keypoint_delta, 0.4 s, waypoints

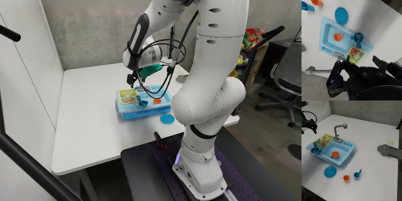R -79 530 877, -12 97 20, -73 5 -68, 88. Camera 796, 0 59 80, 100 0 0

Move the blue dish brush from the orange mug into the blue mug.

R507496491498503492505501497
